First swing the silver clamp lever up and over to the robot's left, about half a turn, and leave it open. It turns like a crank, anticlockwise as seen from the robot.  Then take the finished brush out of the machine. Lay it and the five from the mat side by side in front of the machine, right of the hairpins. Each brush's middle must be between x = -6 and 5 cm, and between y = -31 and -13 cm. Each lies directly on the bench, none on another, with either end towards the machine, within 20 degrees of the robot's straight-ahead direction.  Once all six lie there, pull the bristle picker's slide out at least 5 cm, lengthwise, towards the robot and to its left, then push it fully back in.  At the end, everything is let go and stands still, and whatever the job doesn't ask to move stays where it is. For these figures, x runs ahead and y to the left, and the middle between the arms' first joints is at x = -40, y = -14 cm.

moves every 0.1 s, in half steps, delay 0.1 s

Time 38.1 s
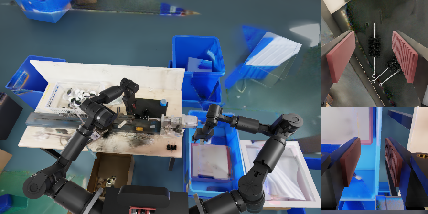C558 R570800367502599511400501505032e647697342 L453813435503600506546493589048e424687362

L502530504
L500518500
L500504500
L502500500
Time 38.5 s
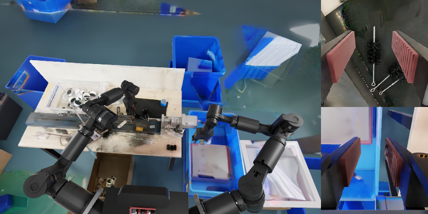C558 R570800367502599511400501505032e647697342 L452818436503600506545493589048e424691363

hold
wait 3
L498516500500500500484
L496532502500500500484
L496538502500500500474
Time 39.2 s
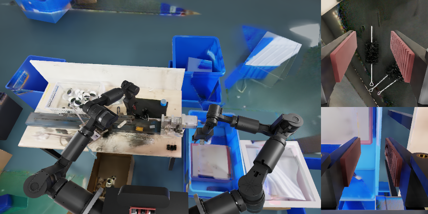C558 R570800367502599511400501505032e647697342 L453819436503600507546493589036e424692363

L498538500498502500489
L500534500498502500493
L500530500
L500516500
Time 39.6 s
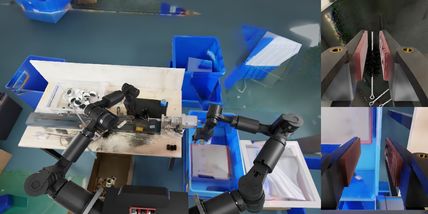C558 R570800367502599511400501505032e647697342 L453827437503600506546493589016e423699364

L500506498
hold
hold
L500500500500500500490
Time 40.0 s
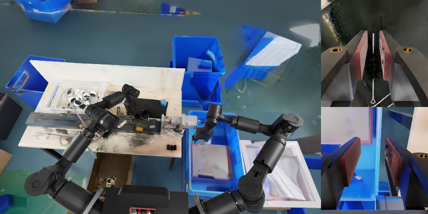C558 R570800367502599511400501505032e647697342 L452828437503600506546493589016e423701364

L500498500500500500490
L500500500500500500494
L500500500502500500506
L500482500500500500506
